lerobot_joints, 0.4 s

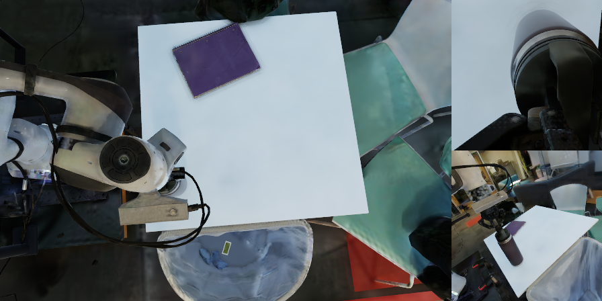R joints -16 -20 -6 -144 -2 122 -109, 380 -155 309, -3 2 -100, -100 5 3, 21. Camera 529 -256 1116, 3 18 -98, 99 -12 0
{"j1.pos": -16.2, "j2.pos": -20.3, "j3.pos": -5.8, "j4.pos": -144.2, "j5.pos": -1.8, "j6.pos": 122.0, "j7.pos": -109.2, "grip.pos": 23}

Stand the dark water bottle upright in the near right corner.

{"j1.pos": -18.9, "j2.pos": -23.6, "j3.pos": -8.6, "j4.pos": -147.5, "j5.pos": -4.3, "j6.pos": 123.7, "j7.pos": -111.2, "grip.pos": 0}
